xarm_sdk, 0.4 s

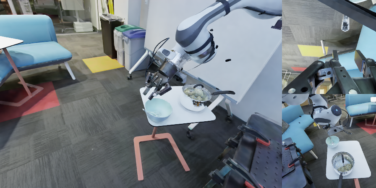R 582 39 187, 13 67 -73, -99 16 -3, 31. Camera 304 454 561, 49 -64 -60, -74 -66 10
arm.set_servo_cartesian([581.7, 39.1, 187.5, -177.9, 42.8, -97.8])
arm.set_gripper_position(303)

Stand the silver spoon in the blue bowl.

arm.set_servo_cartesian([577.4, 38.3, 192.0, -179.8, 42.9, -98.7])
arm.set_gripper_position(310)
